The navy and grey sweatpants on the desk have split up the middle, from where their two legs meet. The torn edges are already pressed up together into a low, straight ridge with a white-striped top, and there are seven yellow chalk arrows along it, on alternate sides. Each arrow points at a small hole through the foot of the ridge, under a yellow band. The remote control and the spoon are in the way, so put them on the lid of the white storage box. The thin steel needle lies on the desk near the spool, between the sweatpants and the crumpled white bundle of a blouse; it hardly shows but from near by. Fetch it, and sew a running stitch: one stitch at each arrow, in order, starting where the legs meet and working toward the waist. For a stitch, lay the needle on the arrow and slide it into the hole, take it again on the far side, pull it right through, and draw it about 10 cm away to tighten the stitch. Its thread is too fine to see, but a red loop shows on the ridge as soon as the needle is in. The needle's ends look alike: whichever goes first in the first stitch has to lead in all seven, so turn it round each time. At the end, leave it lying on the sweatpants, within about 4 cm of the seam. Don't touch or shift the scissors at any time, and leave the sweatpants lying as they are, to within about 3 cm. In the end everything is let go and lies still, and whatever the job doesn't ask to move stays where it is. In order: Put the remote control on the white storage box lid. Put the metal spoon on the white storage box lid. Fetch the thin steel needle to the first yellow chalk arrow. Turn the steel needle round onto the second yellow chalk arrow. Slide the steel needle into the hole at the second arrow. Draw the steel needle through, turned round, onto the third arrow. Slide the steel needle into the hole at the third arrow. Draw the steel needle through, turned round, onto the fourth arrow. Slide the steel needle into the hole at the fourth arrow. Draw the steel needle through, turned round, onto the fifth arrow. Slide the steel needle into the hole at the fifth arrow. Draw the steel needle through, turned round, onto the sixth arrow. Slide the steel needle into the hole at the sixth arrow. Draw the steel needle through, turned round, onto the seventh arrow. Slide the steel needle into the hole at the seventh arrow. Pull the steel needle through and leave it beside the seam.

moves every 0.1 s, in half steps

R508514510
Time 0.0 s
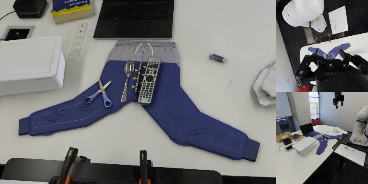C558 R425566314522595476409528530088e438509216

R515530520502500501500
R531558540505498503500
R546578556505498506500
R564604573505496506500
R576620584505494506500
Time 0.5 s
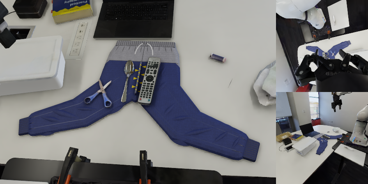C558 R430578322519596480408524531088e438507219

R582632590505494506494
R580636591506494509494
R580636591506494509494
R581636594506494509500
R581636594507492507500
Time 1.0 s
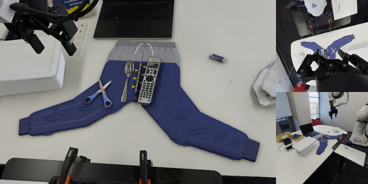C558 R444603338514598486406518530080e439502233

R580636596507492507500
R579638597505492506500
R579638597504494508500
R579640600506494509494
R580640603506492509494
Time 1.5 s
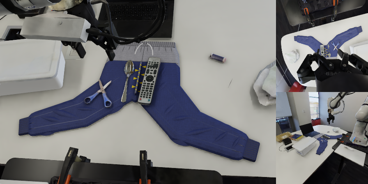C558 R458628354509599492405511528076e445500258

R581638609506492509493
R580640613506492509500
R581642616506492509500
R582644617506492509500
R578648609507494507500
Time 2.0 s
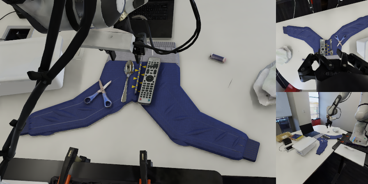C558 R471653370503600497404504526071e456507287

R574648604507494507500
R559640587505494506500
R550630573505494503500
R539618560503494502500
R531610550503494499500
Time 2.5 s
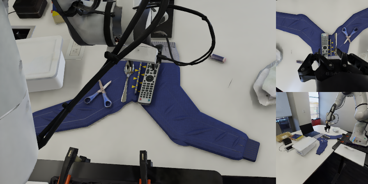C558 R479677380499600499403500525071e466523308

R525604541
R522602535
R519586530
R515572525
R513544523
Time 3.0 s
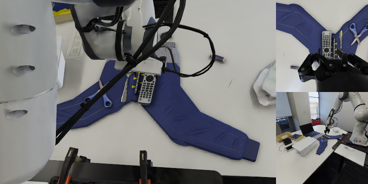C558 R480693382499600498403499524071e470535317

R511522522
R513508521502496497500
R514500519503496495500
R513500516
R509500511
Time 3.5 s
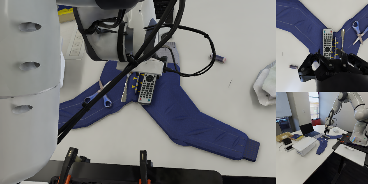C558 R481694384500600499403500523071e470537318

R504502508
R502504504
hold
hold
hold
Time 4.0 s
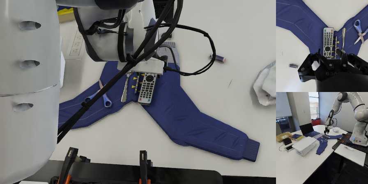C558 R482695385501600500403501522071e469538319

hold
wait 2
R498514503499500502492
R499530509499498502492
R499546509501498503493
R499556509
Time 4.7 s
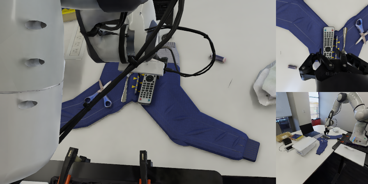C558 R482698386500600500402500522062e470540320

R500558507
R500554507
R503542507
R503530507
R503520507
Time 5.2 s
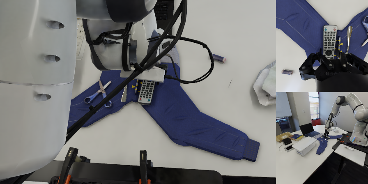C558 R481707386500600500402500522062e471547324

R502512504
R502508504
R503504502
R502502501500496500460
R502502501500496500460
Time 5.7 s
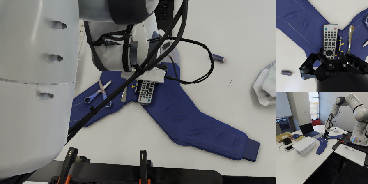C558 R482708386500600500402500522054e471548324

R502502501500498500460
R502502501500498500460
R502502501500498500460
R502502501500498500460
hold
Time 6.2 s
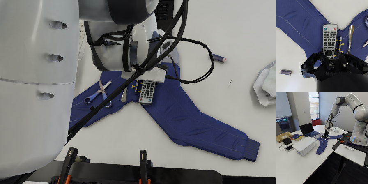C558 R482708386500600500402500521049e471548324

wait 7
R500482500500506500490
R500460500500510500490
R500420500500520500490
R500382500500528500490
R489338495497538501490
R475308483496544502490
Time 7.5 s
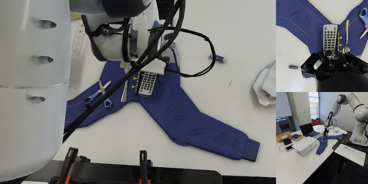C558 R484697391501600502405500531046e469542321

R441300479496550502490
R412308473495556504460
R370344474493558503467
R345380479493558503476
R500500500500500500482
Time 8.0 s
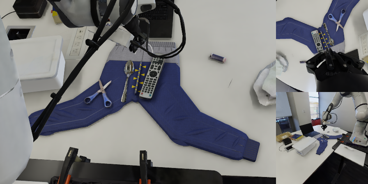C558 R469669396501600503417500556004e459525311

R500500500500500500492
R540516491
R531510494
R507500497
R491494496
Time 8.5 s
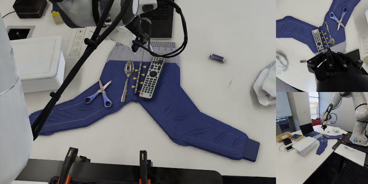C558 R473671396502600502416501555000e459525312

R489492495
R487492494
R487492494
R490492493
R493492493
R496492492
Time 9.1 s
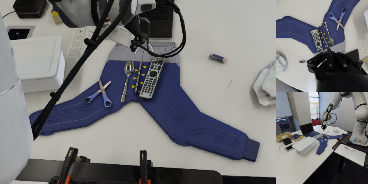C558 R471671397502600503416500554000e459525312

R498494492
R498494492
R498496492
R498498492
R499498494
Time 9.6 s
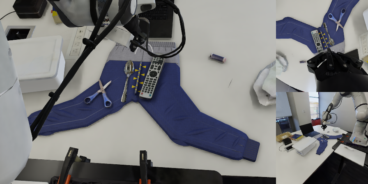C558 R471671396501600503416500555000e458525311

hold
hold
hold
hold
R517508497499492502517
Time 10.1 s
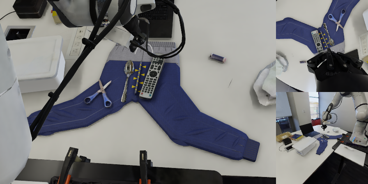C558 R471670396501600503416500555001e459524311

R530514491499484502517
R555530484496468502540
R570546480496454502538
R570566483496456502540
R562582487497462501533
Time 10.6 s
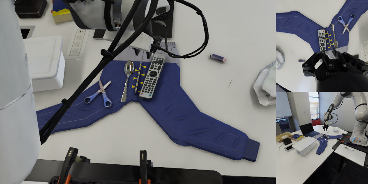C558 R480674391498600500408498539042e465526311

R546596497498474499524
R531604511501484498515
R517606521501488498506
R512606525502490497500
R511592527502492497500
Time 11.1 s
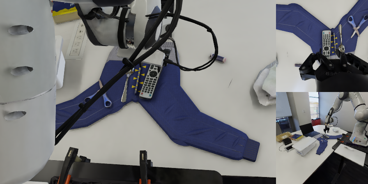C558 R484689388497600499406498534062e470534316

R514580526502492497500
R515556525502494497500
R515538525502494494500
R516526523502494494500
R515520520502494494500
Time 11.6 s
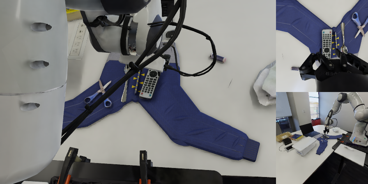C558 R484695389497600499406497534062e471540320

R515518517502494494500
R515520517502494494500
R513520513501494496500
R509516511
R504510508
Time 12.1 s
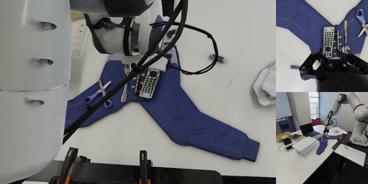C558 R485698391499600500405499531062e471542321

R502502504
R499498502
R498494499
R499494497
R501496496
R501496496
R499496494
R498496496
R498496496
R498496496
R498508496
R498518496
R498530496
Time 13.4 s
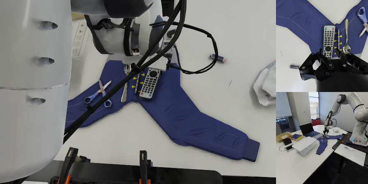C558 R486698391499600500405499530062e471543322

R498542496
R498548499
R499550502501502498500
R500544507
R502538511
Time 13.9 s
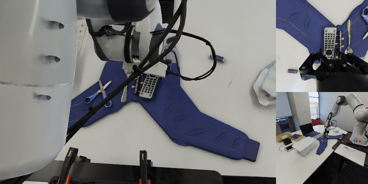C558 R485704389499600499405499531062e471547323

R503530514
R503526514
R504520512
R504518512
R502516511501500498460
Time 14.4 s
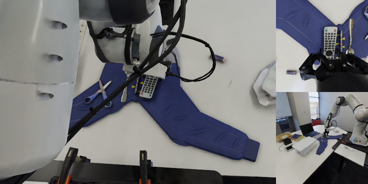C558 R485706390499600499405499531060e471548324

R502516511501500498460
R502516511501500498460
R503516509500500500460
R503516509502500501460
R503516509502500501460
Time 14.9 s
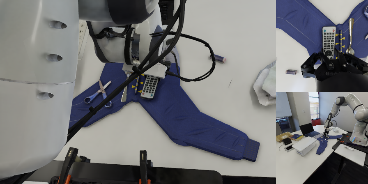C558 R485706390499600500405500531049e471549324

R504516508
R503514507
R502514504
R502514504
R502514504
R502514504
R502514504
R502514504
R502514504
R502514504
R502514504
R502514504
R502514504
R502514504
R501514503
R501514503
R501514503
R502514501500502500514
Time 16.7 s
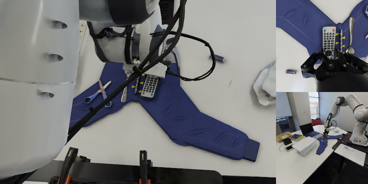C558 R485706391500600500405500531049e471549325

R502514501500502500509
R501514503500502500509
R502512501
hold
R500492500
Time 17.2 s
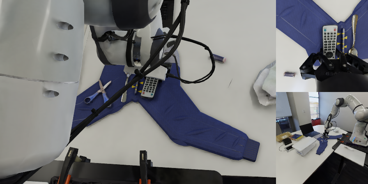C558 R485709391499600500405499532058e472552326

R500486500
R499486497
R498488496
R499488494
R497488493
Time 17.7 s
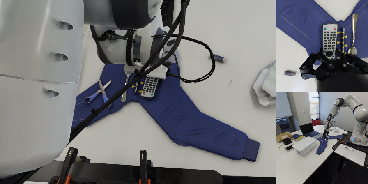C558 R486709392500600501405499532058e472552326

R497490493
R497494491
R496496488
R495498489
R497498493
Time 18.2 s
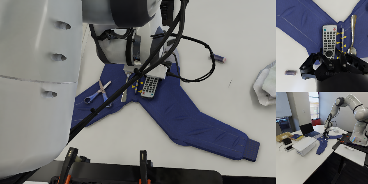C558 R485708391500600500405500532058e471551325

R498498496
hold
hold
hold
R502502501500500500460
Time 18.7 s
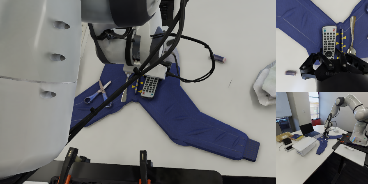C558 R485708391500600500405500532056e471550325

R502502501500500500460
R502502501500500500460
R502502501500500500460
R502502501500500500460
R502502501500500500460
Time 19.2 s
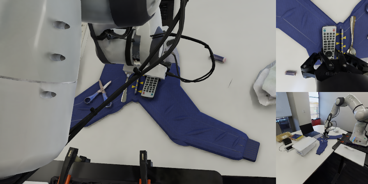C558 R485708391500600500405500532049e471549325

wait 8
R502480501500504500490
R502460501500508500490
R502418501500516500490
R499382502500522500490
R489344498502530501490
R478322493501536503490
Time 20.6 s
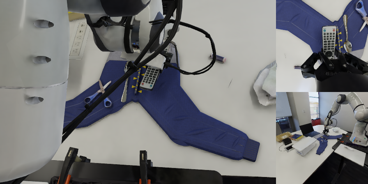C558 R487694393500600500409500542049e469541321

R445320492501542503490
R415326493501546503490
R376362500501548503490
R350394504501548503490
R332438509501546503490
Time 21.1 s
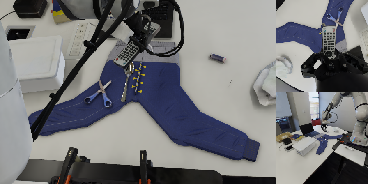C558 R470667396500600500424500565049e458524311

R327468512501544503490
R329488516501542503490
R333496521501540503490
R337498529501540503490
R337498536501540503490
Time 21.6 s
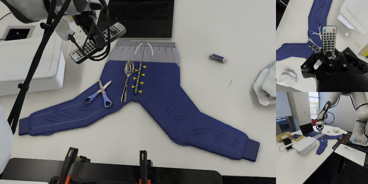C558 R438664399501600500443501582049e443523310

R336502545501540503490
R334508548501538503490
R332512550501538503490
R331516552499538504490
R330516553499540504490
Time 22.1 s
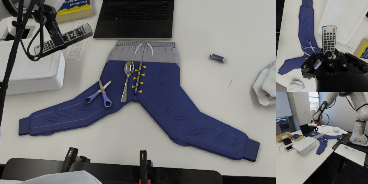C558 R407663404501600500463500593049e430527312

R329516555499540504490
R326516556501538503490
R323516556499538502490
R330518553498536503490
R337520554499536504490
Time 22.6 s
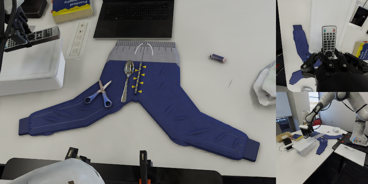C558 R376663410502600500485500599049e417538315

R367532549499530504490
R393542543499526504490
R426556537499516504490
R448564530499510504490
R466564525498506506490
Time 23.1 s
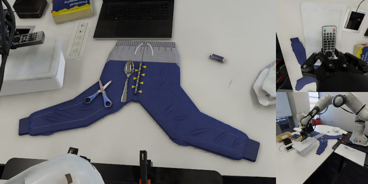C558 R362670414502600500497500600049e409550318

R475560519498504506490
R477546516500504507490
R478534514500502507490
R478524514500502507490
R478518514502502508490
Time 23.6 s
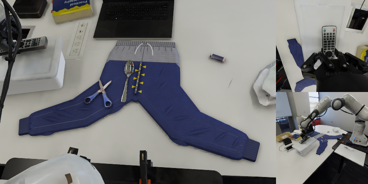C558 R361677415503600499497501600049e408556320

R479514513502502508490
R480512511502502508490
R479510513502502508490
R479510513502502508490
R479510513502502508490
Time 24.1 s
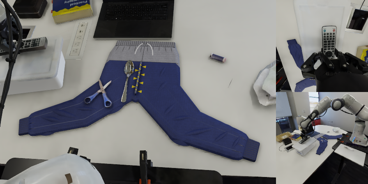C558 R360677415502600499498501600049e408557320

R483510510501502506490
R489508509
R494506505
R498502503
hold
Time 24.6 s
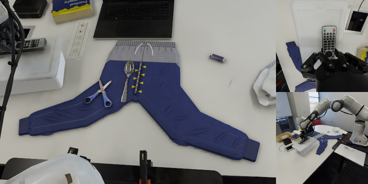C558 R359679416500600500499500600049e408559321

hold
R501496498
R501496498
R501498496
R501498496
R501498496
R502498497
R502498497
R502498497
R502502497
R502506497498498499490
R502508497
R502510497
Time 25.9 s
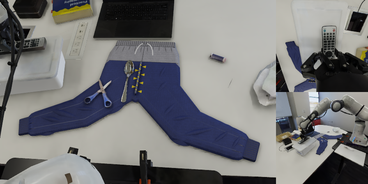C558 R358679417500600500498500600049e407559321

R502510497498498499516
R502510497498498499516
R501488498500492500515
R501466498500486500508
R516436494500472500500
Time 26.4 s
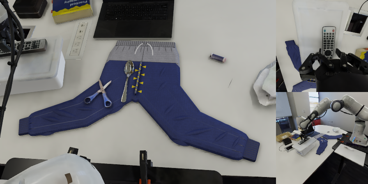C558 R358677417500600500494500600064e408558321

R532410488498460499500
R586426469497448498494
R636452450495442497494
R675480436495438497492
R689496426497436498500
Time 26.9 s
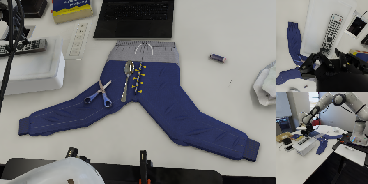C558 R375668417500600500463500593055e416546319

R689502419498434499493
R681498413500432500500
R675494411500430500494
R671490413500430500500
R669490417500430500492
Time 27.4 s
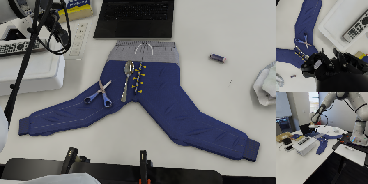C558 R411670407500600499430501571046e433533317

R666490420502430501500
R664492423503430499494
R662492426503430499500
R651504431503428499494
R641516436502426501500
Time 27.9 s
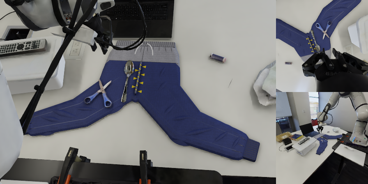C558 R445672397500600499407501537037e449526314

R607538447502440501500
R580556458502454501500
R542576471503470499500
R517594482504480501500
R498606492504488501500
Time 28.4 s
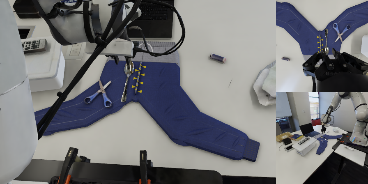C558 R461682390500600499401500517035e459529316

R494610498502492501500
R494594505503492499500
R495578514503494499500
R496550517504494498500
R495528518504494498500
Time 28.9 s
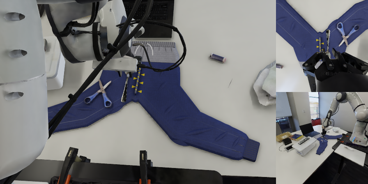C558 R461697388499600498401499516035e460539322

R493514517504494498500
R493506514504494498500
R492506512503494499500
R492506509503494499500
R493506507
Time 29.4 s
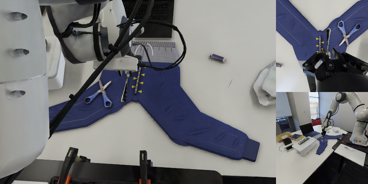C558 R461697390500600499401500514035e460540323

R492506504
R493504503
R494502501
hold
hold
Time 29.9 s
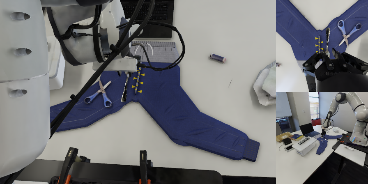C558 R460698390500600500401500513035e460541323

hold
hold
hold
R503510499
R503522499
R503536499
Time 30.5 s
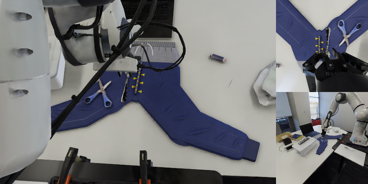C558 R460699390500600500401500513035e461542323

R503544499
R504546501500498500500
R506542502
R507534505
R507528505
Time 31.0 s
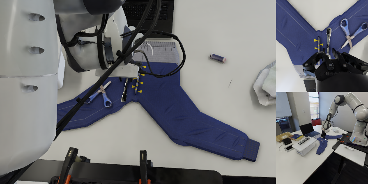C558 R460706390499600500401499513035e461547326

R507520505
R507514505
R508510503501498496494
R508506503501498496494
R508504503501498496488
